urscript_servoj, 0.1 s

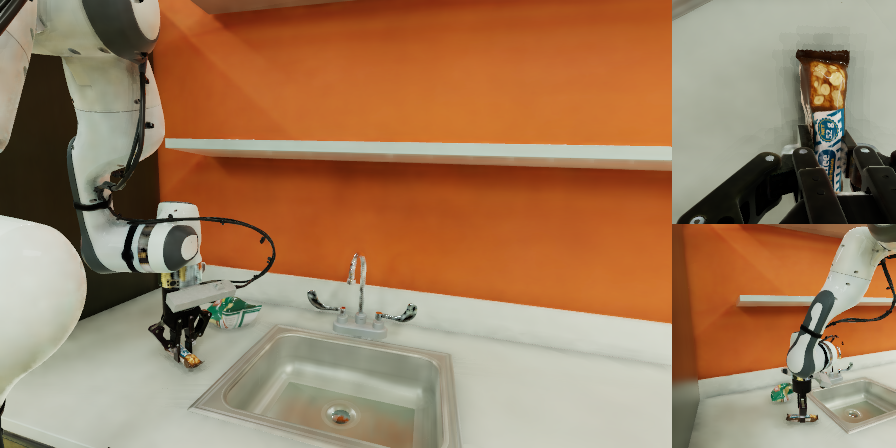R joints 23 23 -3 -134 2 158 -51, 478 175 129, -1 -1 -100, -92 40 0, 22. Camera -97 -334 550, 95 26 -16, 27 -96 4
servoj([0.4021, 0.4046, -0.0466, -2.3466, 0.0435, 2.7511, -0.8886])
rq_move(192)

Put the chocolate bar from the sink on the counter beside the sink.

servoj([0.3972, 0.4073, -0.0438, -2.3436, 0.0477, 2.7506, -0.8926])
rq_move(255)
